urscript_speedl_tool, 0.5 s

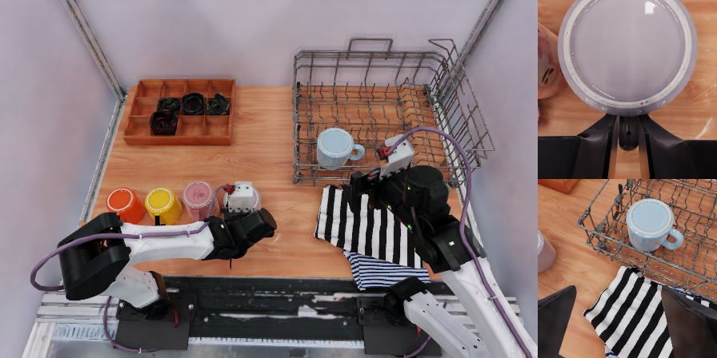R 201 687 399, -38 36 85, 91 0 41, 85. L -88 896 386, 0 64 77, 100 2 -2, 17. Camera 948, -1 86 50, 100 2 0

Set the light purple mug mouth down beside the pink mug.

speedl(in_tool([0.000, 0.000, 0.000, 0.00, 0.00, 0.00]), a=5) # right
rq_move(1) # right
speedl(in_tool([0.002, 0.000, 0.001, 0.00, 0.00, -0.01]), a=5) # left
rq_move(119) # left
